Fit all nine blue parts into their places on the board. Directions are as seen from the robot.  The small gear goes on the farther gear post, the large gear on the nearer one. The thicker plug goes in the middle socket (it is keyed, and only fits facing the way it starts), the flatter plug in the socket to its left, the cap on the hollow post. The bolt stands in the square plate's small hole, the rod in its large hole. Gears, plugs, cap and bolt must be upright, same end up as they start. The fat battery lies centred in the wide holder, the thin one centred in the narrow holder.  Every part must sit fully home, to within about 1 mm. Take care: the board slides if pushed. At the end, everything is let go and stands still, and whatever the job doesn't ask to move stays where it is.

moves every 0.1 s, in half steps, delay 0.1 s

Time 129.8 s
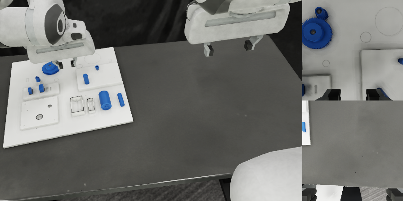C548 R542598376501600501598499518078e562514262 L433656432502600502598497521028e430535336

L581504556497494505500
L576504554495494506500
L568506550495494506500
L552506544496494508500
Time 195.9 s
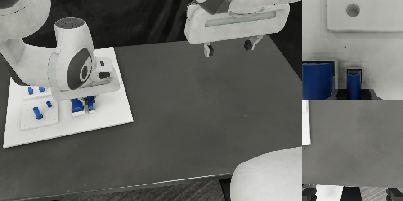C548 R542598376501600501598499518078e562514262 L450669401500600500597500524014e439529330

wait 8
L499498503
L499498504
L499498504
L499498503
hold
hold
hold
hold
L500502500
L500504500
L500506500
L500510500
L500512500
L500514500
L500514500
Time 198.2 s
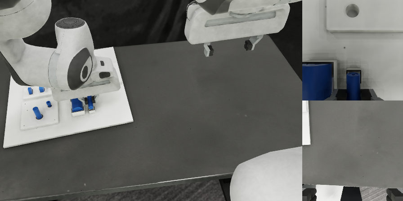C548 R542598376501600501598499518078e562514262 L450669402500600500597500524014e439530330

L501514502
L501514504
L501512504
L501512504
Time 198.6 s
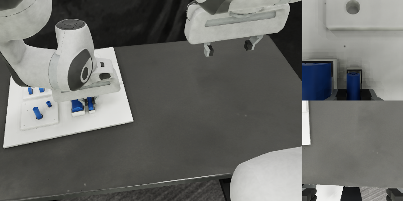C548 R542598376501600501598499518078e562514262 L450670401500600500597500524014e439530330

L501510504
L499508504
L499508504
L499508504
L501508504
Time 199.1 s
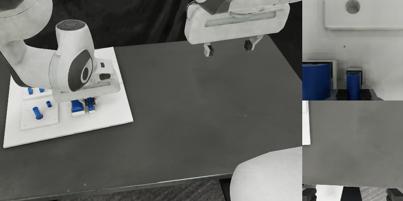C548 R542598376501600501598499518078e562514262 L450670402500600500597500524014e439531331

L501506502
hold
hold
hold
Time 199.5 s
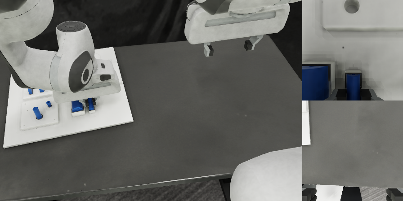C548 R542598376501600501598499518078e562514262 L450671402500600500597500524014e439531331

hold
hold
L500498500500500500514
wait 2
L489498497500498500491
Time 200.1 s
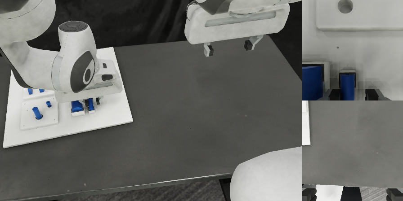C548 R542598376501600501598499518078e562514262 L452671402500600501597500523027e440531331

L487498498500498500495
L493498498
hold
L496498499
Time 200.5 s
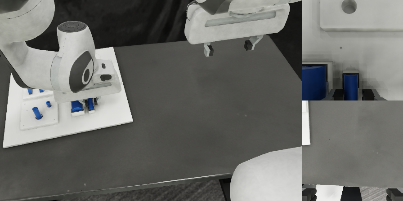C548 R542598376501600501598499518078e562514262 L451671402500600501597500524019e440531331

L496498499
L496498499
L497480497
L496460493
L496436493
L496414493
L487382494
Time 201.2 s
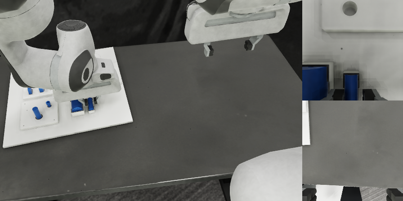C548 R542598376501600501598499518078e562514262 L450669403500600501597500524020e439530330

L484366490
L475350487
L465344484
L461342483497502499540
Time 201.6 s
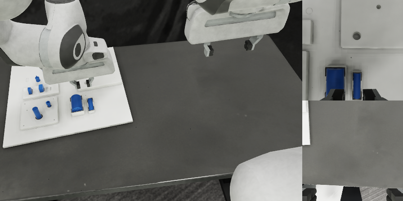C548 R542598376501600501598499518078e562514262 L446652406499600501597500525020e437522320

L459344482497502499540
L463364482497502499540
L469382487497504499520
L476434491497504499507
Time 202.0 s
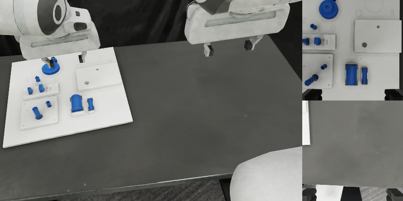C548 R542598376501600501598499518078e562514262 L438630406499600501597501525074e434514307

L483478493
L489510493
L498516492
L504520492
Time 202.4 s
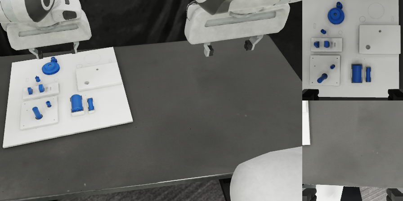C548 R542598376501600501598499518078e562514262 L434625406499600502597501525077e434513303

L506520494
L507522496
L508522498
L508524498
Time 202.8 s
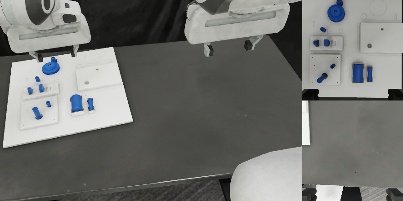C548 R542598376501600501598499518078e562514262 L434627406499600500597501525077e433513305

L507520496
L507514496
L507508496
L507504496
